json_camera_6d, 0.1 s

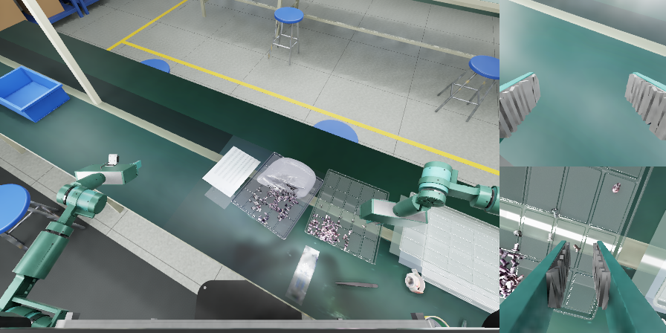R 423 186 817, 3 38 92, 98 17 -10, 21. L -459 -8 891, 2 -27 96, 100 -1 -2, 80. Base. Camera 842, 0 -56 -83
{"right": {"position": [0.423, 0.186, 0.817], "rotation": [0.195, -0.910, 0.366, 0.980, 0.168, -0.102], "gripper": 0.021}, "left": {"position": [-0.459, -0.008, 0.891], "rotation": [-0.010, -0.964, -0.267, 1.000, -0.006, -0.018], "gripper": 0.080}, "base": [0.000, 0.000, 0.000]}

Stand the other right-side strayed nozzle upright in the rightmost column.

{"right": {"position": [0.421, 0.185, 0.817], "rotation": [0.164, -0.915, 0.369, 0.986, 0.144, -0.083], "gripper": 0.019}, "left": {"position": [-0.459, -0.008, 0.891], "rotation": [-0.010, -0.963, -0.268, 1.000, -0.005, -0.019], "gripper": 0.080}, "base": [0.000, 0.000, 0.000]}
